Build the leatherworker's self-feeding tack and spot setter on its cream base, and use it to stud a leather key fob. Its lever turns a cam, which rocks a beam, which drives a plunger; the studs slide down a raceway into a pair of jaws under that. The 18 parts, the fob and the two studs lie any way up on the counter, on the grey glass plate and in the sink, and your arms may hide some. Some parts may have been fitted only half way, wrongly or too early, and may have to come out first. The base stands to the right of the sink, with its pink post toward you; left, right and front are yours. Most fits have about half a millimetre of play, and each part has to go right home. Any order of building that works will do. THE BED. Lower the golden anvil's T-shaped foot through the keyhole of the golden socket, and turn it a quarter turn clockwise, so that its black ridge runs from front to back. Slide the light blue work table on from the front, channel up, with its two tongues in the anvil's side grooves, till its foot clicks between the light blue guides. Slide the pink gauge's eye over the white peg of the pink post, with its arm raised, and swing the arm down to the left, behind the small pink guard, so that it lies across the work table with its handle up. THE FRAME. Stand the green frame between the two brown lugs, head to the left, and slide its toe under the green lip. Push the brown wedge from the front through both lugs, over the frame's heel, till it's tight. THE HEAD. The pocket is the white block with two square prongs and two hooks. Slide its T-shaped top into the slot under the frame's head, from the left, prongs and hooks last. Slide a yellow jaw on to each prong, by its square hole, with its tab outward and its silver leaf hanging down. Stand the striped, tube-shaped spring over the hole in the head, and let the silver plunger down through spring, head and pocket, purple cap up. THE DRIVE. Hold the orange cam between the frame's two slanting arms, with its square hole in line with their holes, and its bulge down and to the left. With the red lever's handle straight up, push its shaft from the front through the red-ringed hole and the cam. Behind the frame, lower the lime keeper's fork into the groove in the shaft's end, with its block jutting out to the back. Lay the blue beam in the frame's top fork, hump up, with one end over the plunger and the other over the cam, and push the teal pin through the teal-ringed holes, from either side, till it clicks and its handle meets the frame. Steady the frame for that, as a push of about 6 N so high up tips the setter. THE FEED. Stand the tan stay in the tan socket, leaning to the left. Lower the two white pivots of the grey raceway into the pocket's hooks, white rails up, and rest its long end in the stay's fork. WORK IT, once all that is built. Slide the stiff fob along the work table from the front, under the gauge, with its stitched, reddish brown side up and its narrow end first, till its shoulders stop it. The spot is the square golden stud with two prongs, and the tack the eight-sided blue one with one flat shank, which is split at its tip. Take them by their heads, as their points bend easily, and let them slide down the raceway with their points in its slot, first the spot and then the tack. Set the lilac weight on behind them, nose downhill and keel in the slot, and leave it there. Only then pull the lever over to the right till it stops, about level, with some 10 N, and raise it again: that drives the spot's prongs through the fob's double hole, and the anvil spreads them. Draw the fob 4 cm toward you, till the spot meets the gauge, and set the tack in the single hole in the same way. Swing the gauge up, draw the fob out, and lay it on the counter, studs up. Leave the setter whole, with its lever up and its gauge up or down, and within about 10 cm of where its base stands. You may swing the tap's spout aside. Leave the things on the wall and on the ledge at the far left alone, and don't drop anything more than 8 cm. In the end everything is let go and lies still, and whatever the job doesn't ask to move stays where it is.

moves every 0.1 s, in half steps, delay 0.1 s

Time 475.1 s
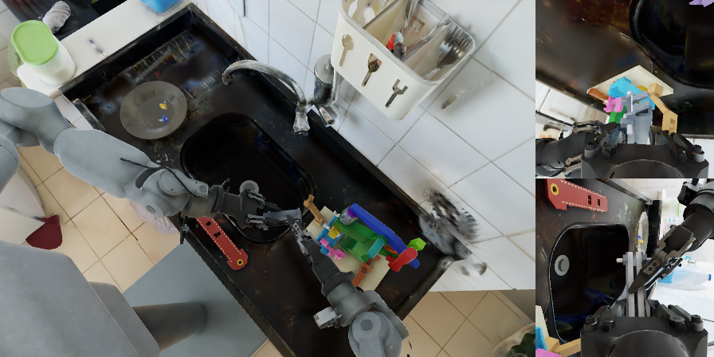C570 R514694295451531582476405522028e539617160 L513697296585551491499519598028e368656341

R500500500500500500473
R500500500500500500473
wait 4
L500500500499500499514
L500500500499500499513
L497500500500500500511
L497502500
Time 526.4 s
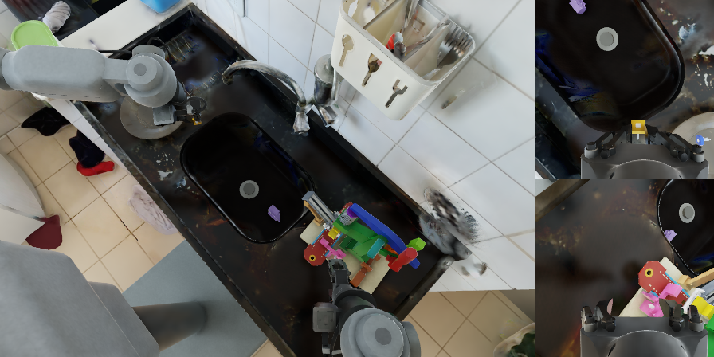C570 R539705262498594535500465594069e533602149 L453699364509597521401512490019e357624351

R506496489504516507500 L535476479493494495490
R506494489507520510500 L544472468489488497490e542476516
R510492485508522512500 L560462458487488495490e555468518
R506496489505514506500 L533476483494494497490
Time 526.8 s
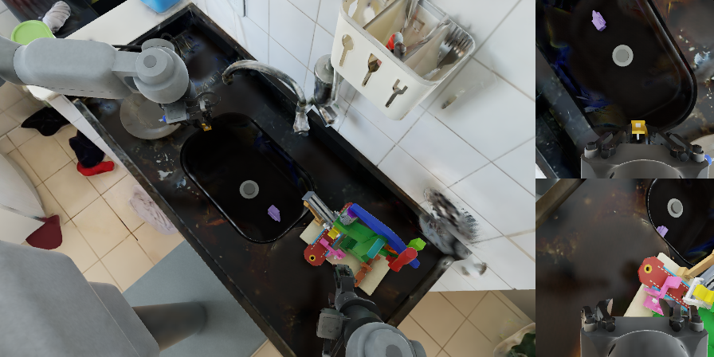C570 R540704260497592538514462592069e531604144 L462694357511598514403513482019e365622353

R507496490505516506500 L530480480493492495490
R506494489505520509500 L539476466489488497490
R509492483507522510500 L557464458487490495490e551468510
R509492483508522512500 L557462461486488494490e548458510
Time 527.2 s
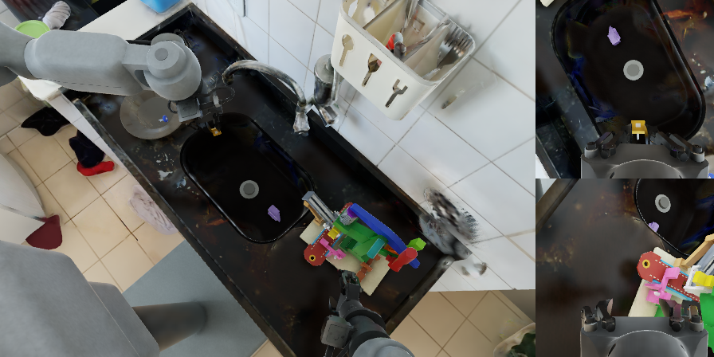C570 R541704257497591542527460588069e527606139 L469689351512599508404514475019e372620355

R509492483508524512500 L554464467487488495490
R510492485508524512500 L554466464487488495490
R506494492504514507500 L532478479494492497490
R507496490504516507500 L533476477494492497490e527466502
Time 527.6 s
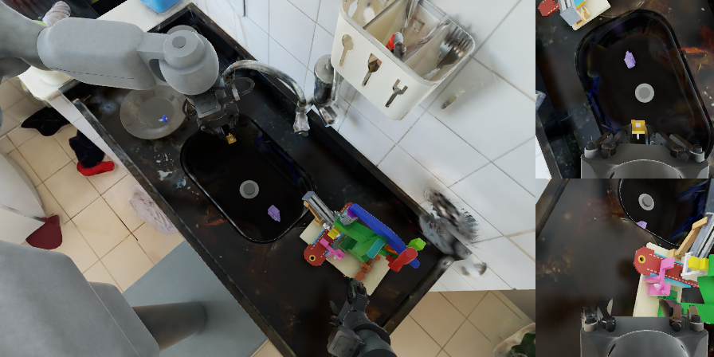C570 R542702255496588547543459581069e523609133 L479683343515599500407514466019e382615356

R508494488505520509500 L542472466489490497490e535458503
R509494483507524510500 L554464464487488495490
R509492483508524512500 L552466465487486495490
R509492483508524512500 L555466460487488495490
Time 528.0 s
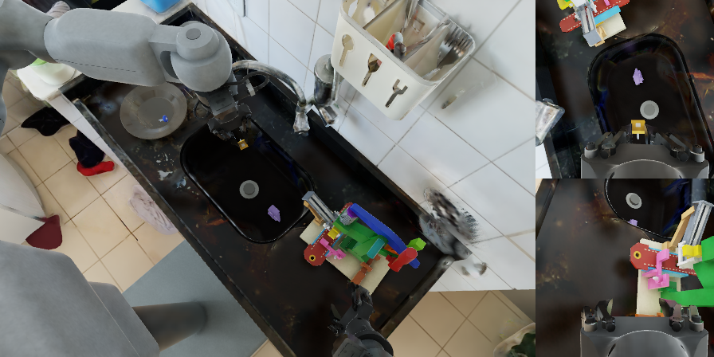C570 R544701252497587550556460573069e519612129 L488678336518598493410513458019e388609356

R511494482507524510500 L557464458486488494490e540468496
R509492483507522510500 L558468460486488494490e538464494
R508492485508522512500 L555472468490486495490
R510492485508524512500 L555478462487488495490
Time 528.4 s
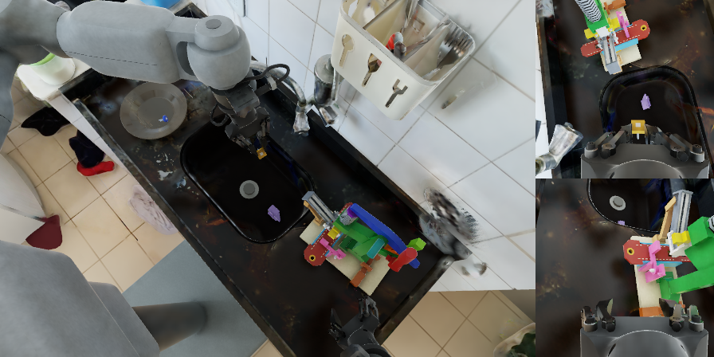C570 R545700249498584554570462561069e513615124 L499671327523596484415512449019e397604355

R509494483508524512500 L556490467489488497490
R509492483507524510500 L558508468487486495490e542444483
R509492483507524510500 L558516471489486497490
R509492486508524512500 L552526474489488497490
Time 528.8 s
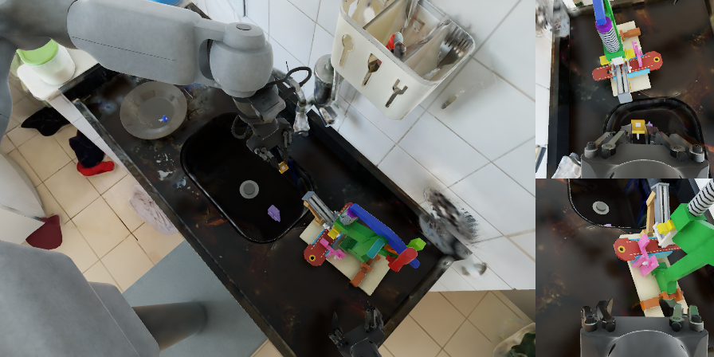C570 R547699246501581558582466547069e507618120 L511670318528593477420509440019e405594353

R509494483508524512500 L554536469489488497490e541508489
R509494483507522510500 L548546469487488498490e540514490
R509492483507522510500 L546548471489490497490
R509492483507524510500 L545552472489490497490
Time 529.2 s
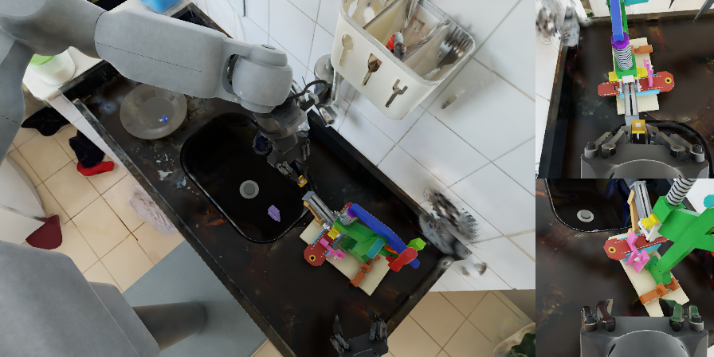C570 R549698243504579562590471532069e502621116 L522677312533590472426506433019e413596351

R509492483508524512500 L546550468489490497490e540526487
R506492483508524512500 L546548468489490497490e540516485
R509494483507522510500e471504486 L541548476490492498490
R506494486505518509500e478498488 L533544480492492500490
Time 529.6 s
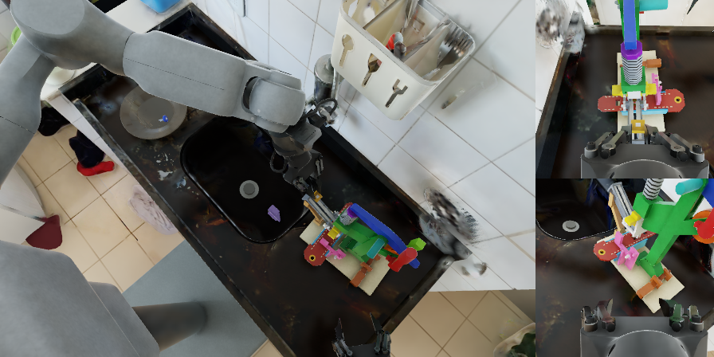C570 R550696240508576564596477515069e496624114 L532687306537587467431502428019e420602349

R503500486504514507500 L528534483493492498490
R506496483507522510500 L516514488e520482489
R509494478508532514500 L506504495e515460489
R506496483505520509500 L501498507
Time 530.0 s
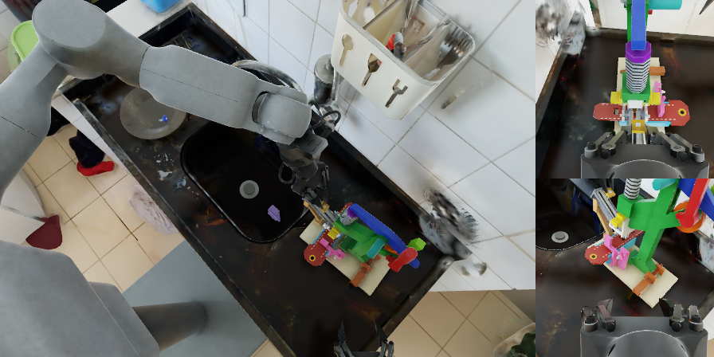C570 R552695237512574566599484500069e491625112 L536692302539585464434499425019e425604347

R503496486505518509500e481496491 L500500506
R506496486505520512500e481490491
R505498482504520510500 Le512466489
R503500489503512506500 Le513458488
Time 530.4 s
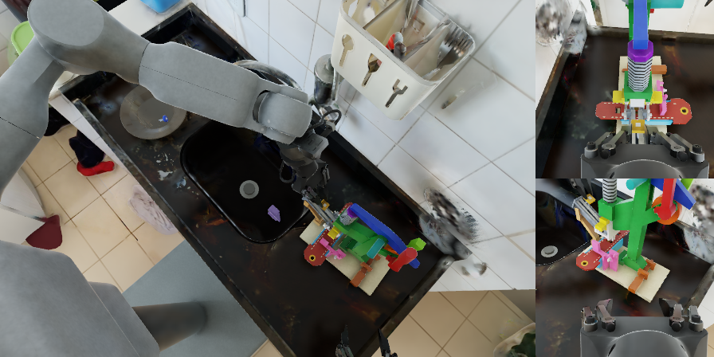C570 R553694234516572567599492485069e487626110 L536692303539585465434499425019e425601346

R502498490504510504500 L500500506
R503496489504514507500e490482493
R505498487505516509500e490476493
R501502486503514509500 Le510466488
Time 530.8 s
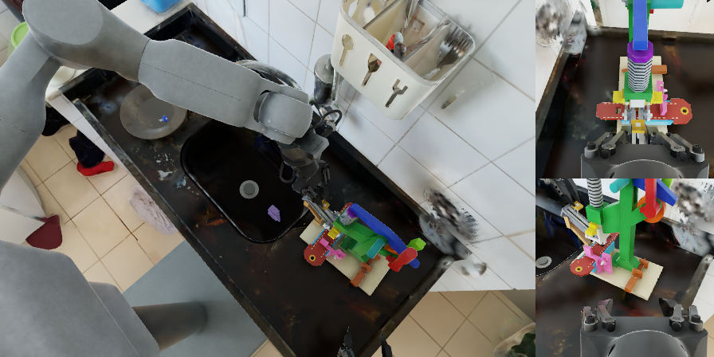C570 R554693233519571568597497476069e484626109 L536692303539585465434500425019e427597345

R500502489501512507500 Le513462485
R502500493501506501500 L500500506
Re500484497
Re504484499
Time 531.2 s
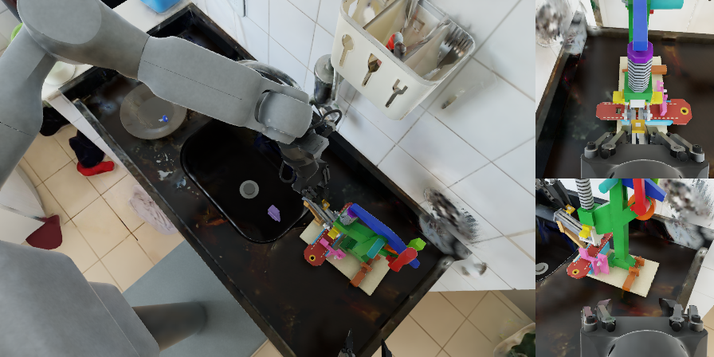C570 R554693231521570568595500470069e482624108 L536692303539585465434500425019e428593344

R497504497
hold
hold
hold
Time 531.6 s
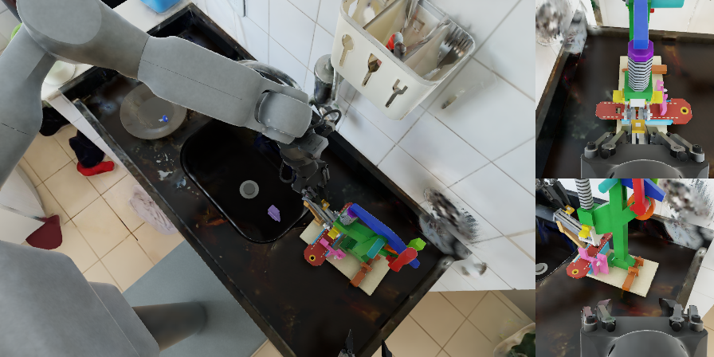C570 R554693231521571568595500470069e482622108 L536692303539585465434500425019e428593343

hold
hold
L499504501
L497508503501502501490
L494512505
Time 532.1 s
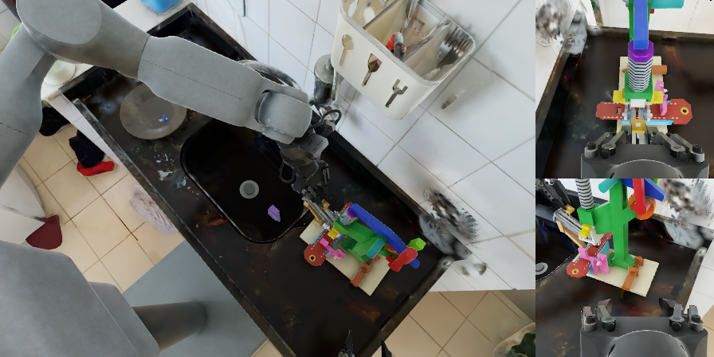C570 R554693231521571568595500470069e482622108 L536692303539585465434500425019e428592343

L494512505501502501490
L494512505e509486492
L494512505501502501490e509484492
L495510510
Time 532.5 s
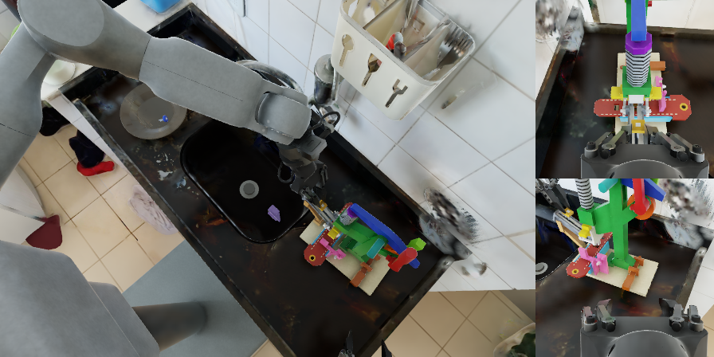C570 R554693231521571568595500470069e482622108 L535695303538586465433500426019e429592343

L498508507
L497508506
L496510504
L494512503
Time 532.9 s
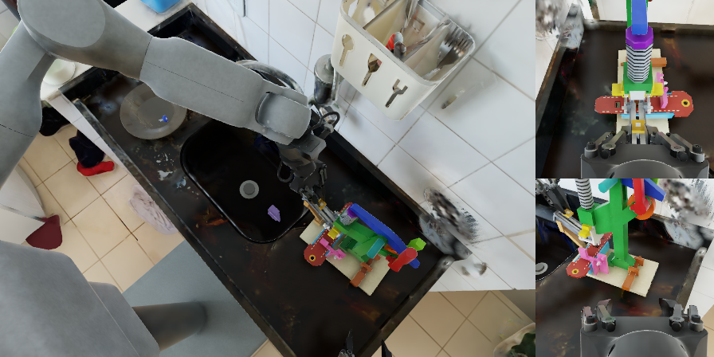C570 R554693231521571568595500470069e482622108 L535696304538586466432501427019e429591342

L496512504
L494508503e503494497
L496504501e503492497
hold
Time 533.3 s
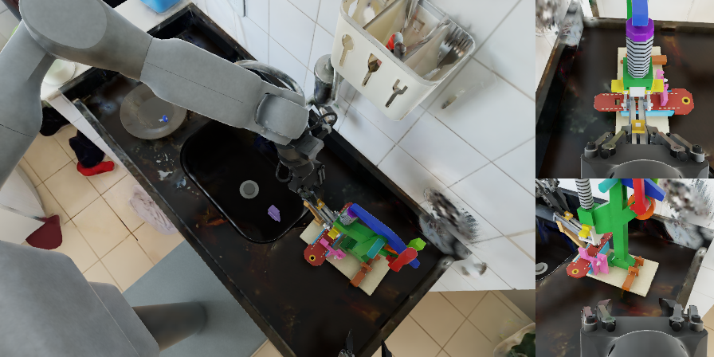C570 R554693231521571568595500470069e482622108 L534697305538586466432500426019e429591342

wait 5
L499504501
L499506501499500499490
L497508503
L496510504499498499490
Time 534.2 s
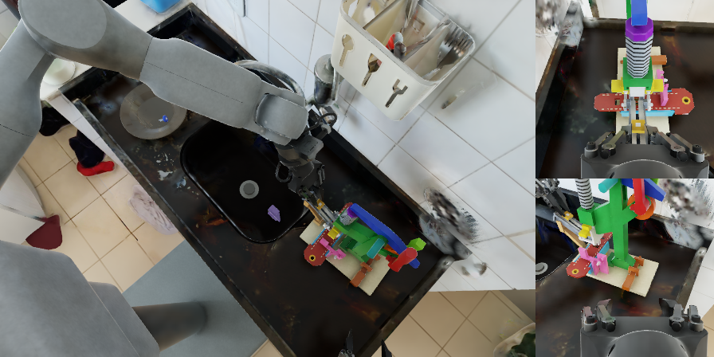C570 R554693231521571568595500470069e482622108 L534698305538586465432501427019e429591342

L497506503
L497504500
hold
hold
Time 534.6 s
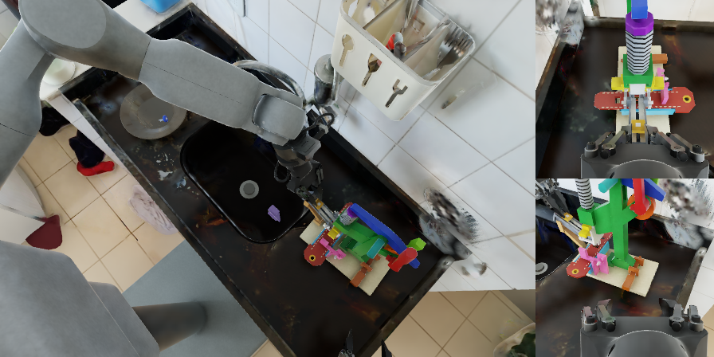C570 R554693231521571568595500470069e482622108 L534698305539585465433501426019e429591343

hold
L500500503499500499516
L501500501500500500516
L499500501500500500514
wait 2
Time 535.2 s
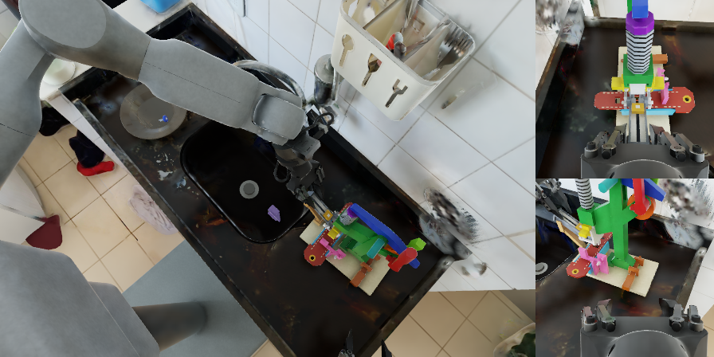C570 R554693231521571568595500470069e482622108 L534698305539585465433501426033e429592343

hold
hold
hold
hold
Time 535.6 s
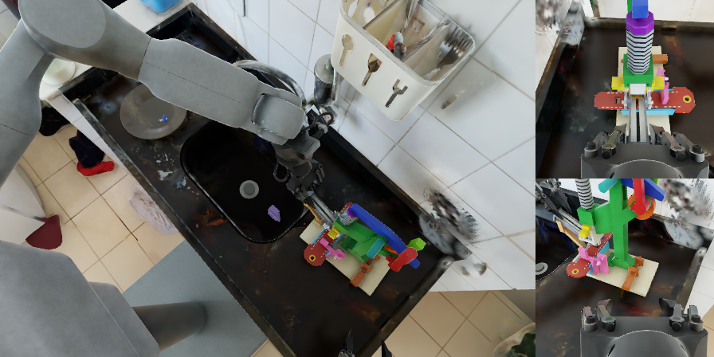C570 R554693231521571568595500470069e482622108 L534698305539585465433501426034e428591343

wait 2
L496488504
L490476510
L482456519
L475446523
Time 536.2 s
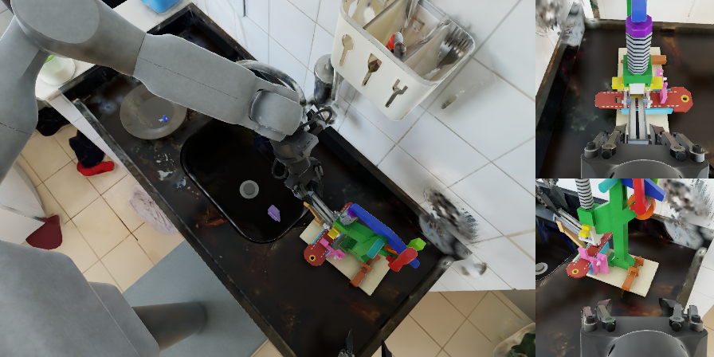C570 R554693231521571568595500470069e482622108 L532695307539585465433500426034e426590344

L455468520503496503500
L436496510504492507500
L424514500501492510500
L426512506501492510500
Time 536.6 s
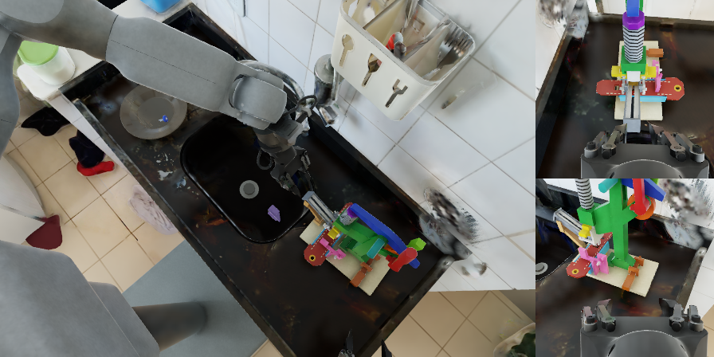C570 R554693231521571568595500470069e482622108 L522691310538587468436500424034e418584346

L429512517502490511500e463466501
L431512520504488510500e469460496
L432512527505488512500
L430514530504488513500
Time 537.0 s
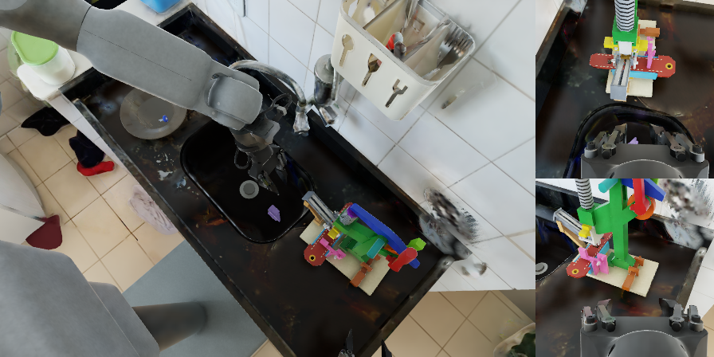C570 R554693231521571568595500470069e482622108 L509693314534590472442497419034e410579347

L434514531504488510500
L431514526504488510500e472464493
L428512520502490511500e478456485
L428510520504490510500
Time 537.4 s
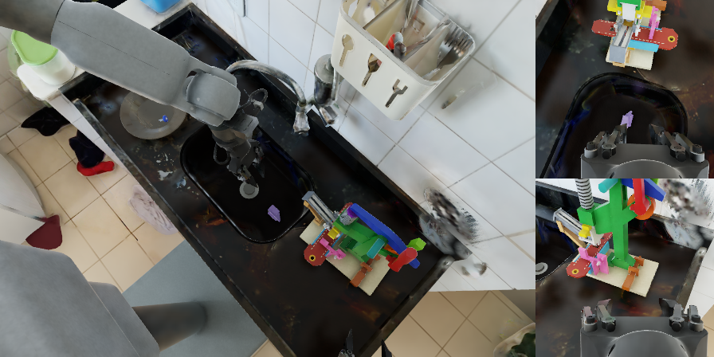C570 R554693231521571568595500470069e482622108 L495696319530593477449494414034e403575347

L430512519504488510500
L426514514502490511500e475468488
L429512514503490509500e482460481
L428512526504488510500
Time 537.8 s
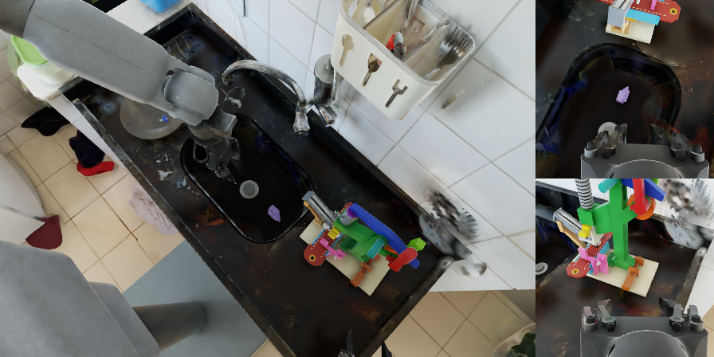C570 R554693231521571568595500470069e482622108 L481698323525595481456493410034e397569346

L428512528504488513500
L435512533504488513500e488474487
L439512535504488510500e496468481
L438514542505488512500
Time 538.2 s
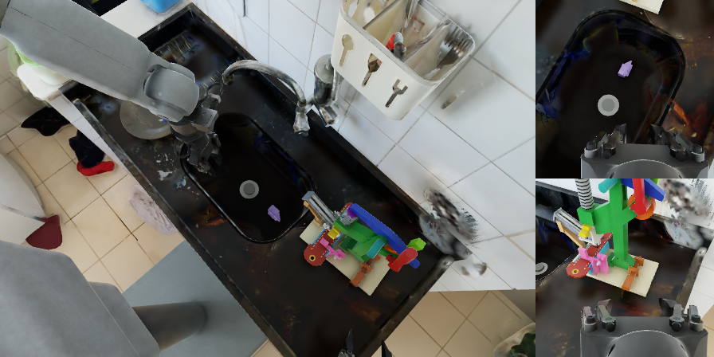C570 R554693231521571568595500470069e482622108 L468701329519597484465492407034e393565344

L436514540505486512500
L439514543502486511500
L439514543502486511500e514472479
L442512546505486512500e528466474
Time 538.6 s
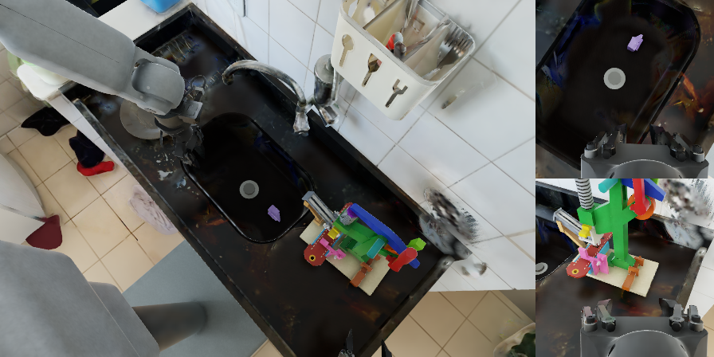C570 R554693231521571568595500470069e482622108 L455704336513598488474491404034e391562342

L444510555507488513500
L448514559505486512500
L454514562505486512500e524492491
L462514565504486513500e540496490
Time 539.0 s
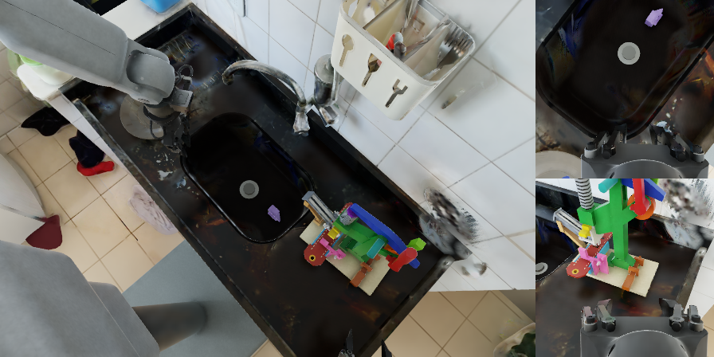C570 R554693231521571568595500470069e482622108 L445706346506599492483493402034e394559340

L470512574505488512500
L476514577505488512500
L473514574505488512500
L473514574505486512500
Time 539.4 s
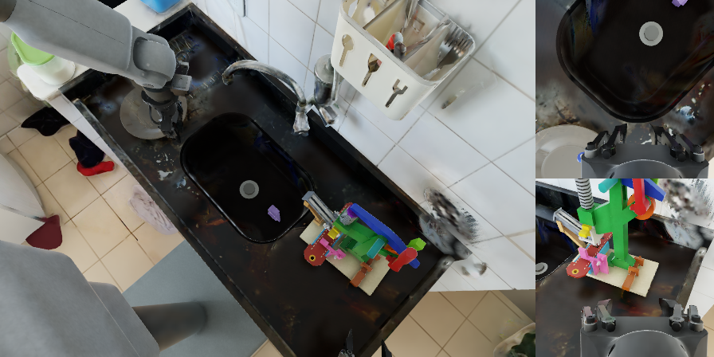C570 R554693231521571568595500470069e482622108 L438709359498600494492494401034e400560340

L472512573505486512500e534518504
L462512565505486512500e528516504
L454512562505488512500
L450514552504488510500
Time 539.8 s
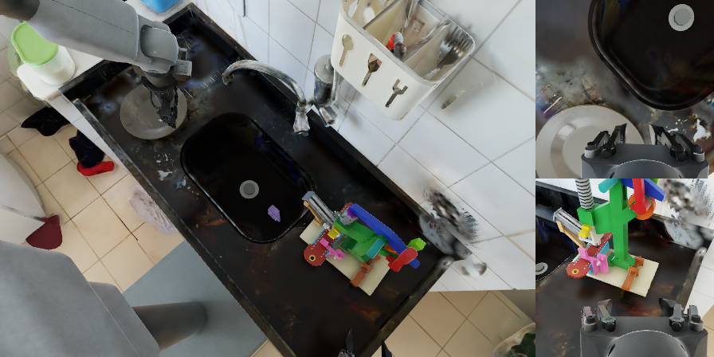C570 R554693231521571568595500470069e482622108 L432711371491600496502496400034e404563341

L468510536504492507500
L472506526503492506500
L472506523503494506500
L469506523503494506500
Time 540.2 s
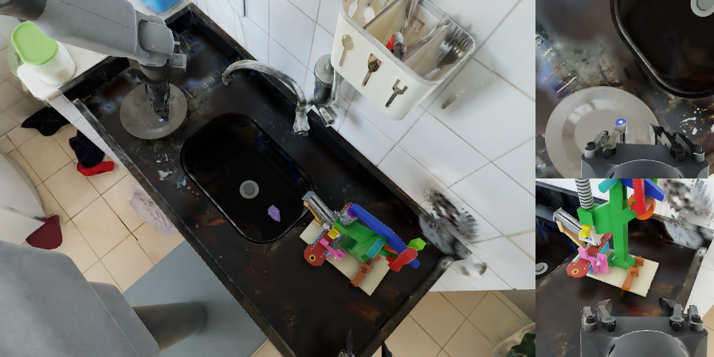C570 R554693231521571568595500470069e482622108 L425713378486599497508498400034e404566343

L475506517501494504500
L481504515501494504500
L484504512
L487504512500498503500
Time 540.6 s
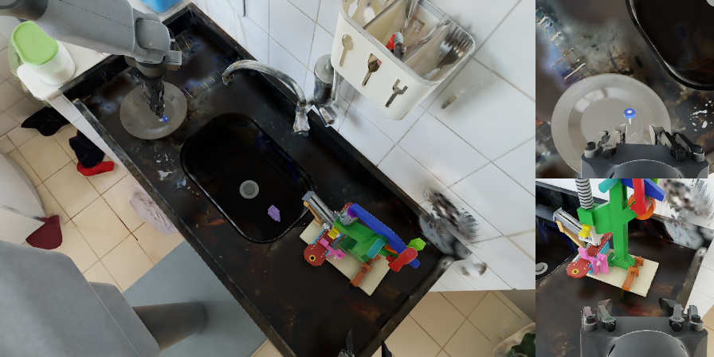C570 R554693231521571568595500470069e482622108 L421714381483599498511499401034e404568343

L487504512501496504500
L487502512
L488502511
L491502508
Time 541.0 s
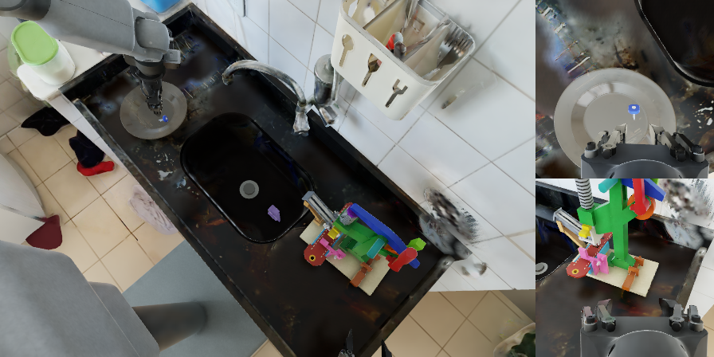C570 R554693231521571568595500470069e482622108 L418715383482598497513500401034e404569344

L496502504
hold
hold
L510520505504496502500
L518534505508496503500
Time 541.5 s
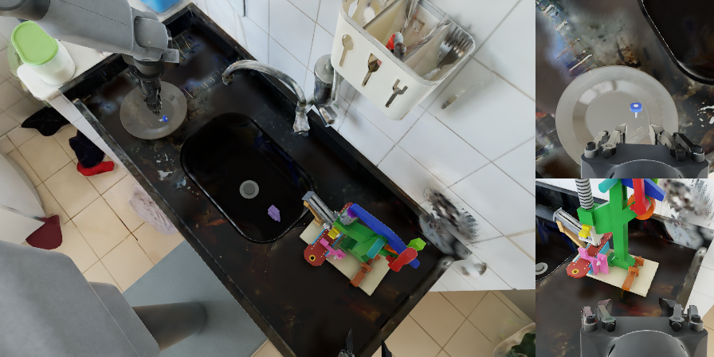C570 R554693231521571568595500470069e482622108 L418716384481598498514501401034e404569344

L521532499506498503500
L514526501
L506526503
L503524500
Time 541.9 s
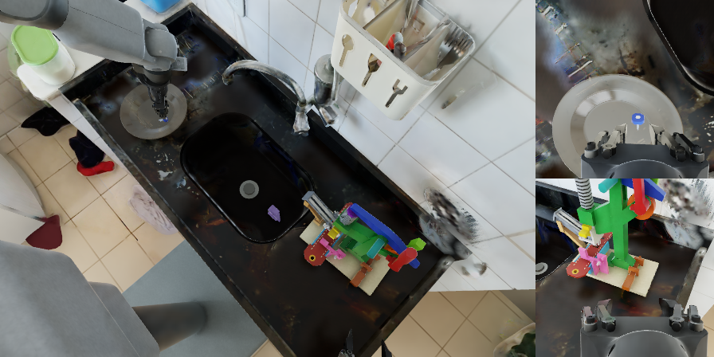C570 R554693231521571568595500470069e482622108 L420722384480598501515504401034e408574346

L504520502501498499500e518512499
L504516502e520510498
L500512503
L500512503
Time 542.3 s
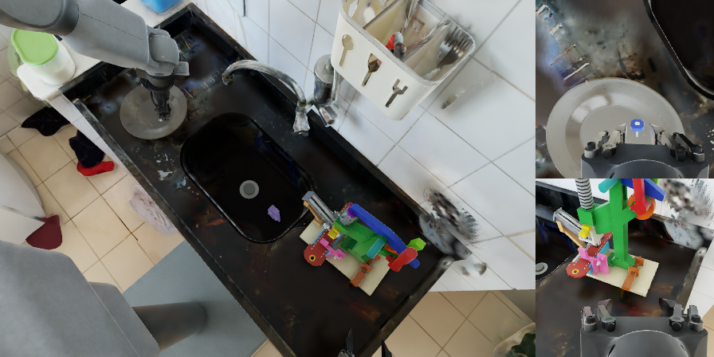C570 R554693231521571568595500470069e482622108 L420726384480598501516504401034e410577346

L500514503
L500512500
L503506500
hold
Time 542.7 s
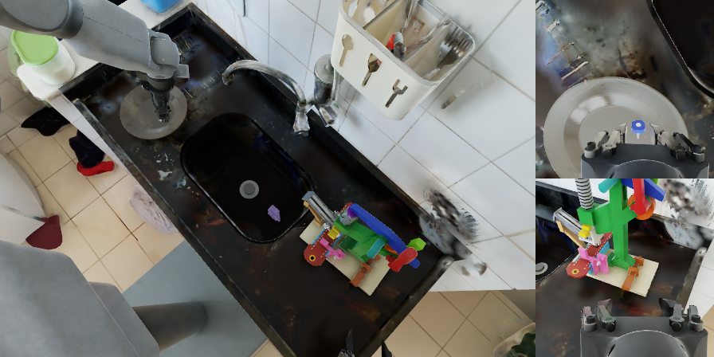C570 R554693231521571568595500470069e482622108 L420728384480598502516505401034e411578347

hold
hold
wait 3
L500500500501500501466
L500500500501500501466
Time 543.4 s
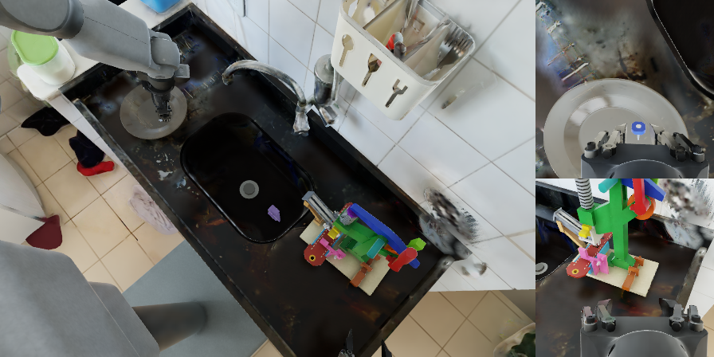C570 R554693231521571568595500470069e482622108 L420728384480598502516505401028e411578347

L499500499500500500478
L499500499500500500482
L499500499500500500482
L499500499500500500482
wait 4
L500492500
L500484500
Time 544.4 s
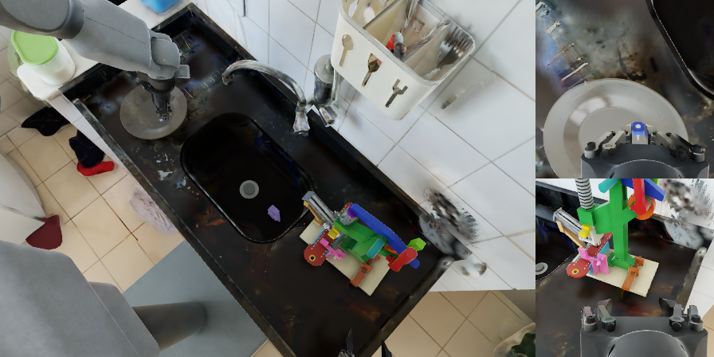C570 R554693231521571568595500470069e482622108 L420728384480598502516505401019e411578346

L500464503
L498450504
L514456479500496494490
L527472450500490489490
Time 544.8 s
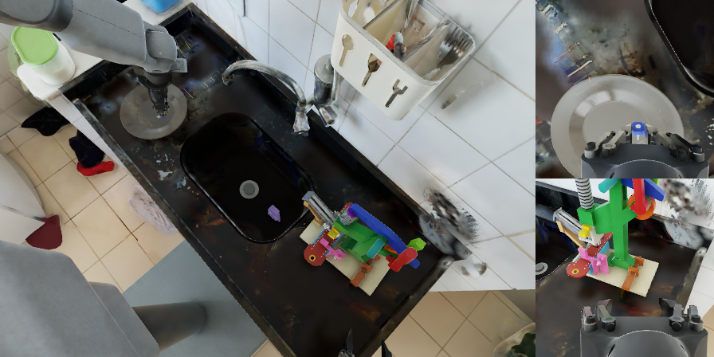C570 R554693231521571568595500470069e482622108 L420721383481598502517505402019e409573345

L531480430499488487490
L519488455497494491490
L520488457499494490490
L527484447501490486490
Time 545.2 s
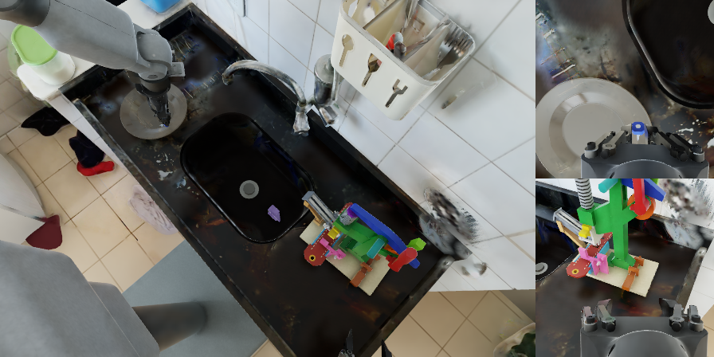C570 R554693231521571568595500470069e482622108 L425718374488599501524503403019e404566343

L535478429499490484490
L520486457500496492490e493478487
L520488457497496491490
L527484450500492489490
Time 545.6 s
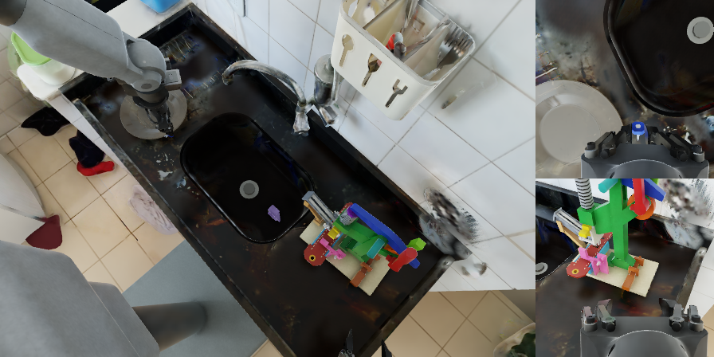C570 R554693231521571568595500470069e482622108 L430715363497600500530501405019e400561341

L534478436501490486490
L521486456499496490490
L525484463499502490490
L541480459500506489490
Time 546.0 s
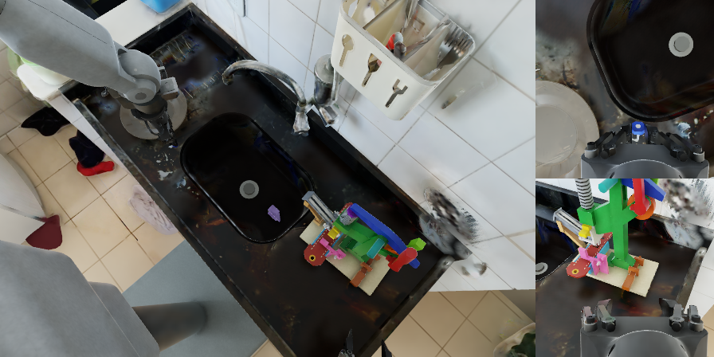C570 R554693231521571568595500470069e482622108 L435712354505600500534499406019e397558338

L553474448501508486490
L558474457502516487490
L562472464502524490490
L558474474502524490490e505492493
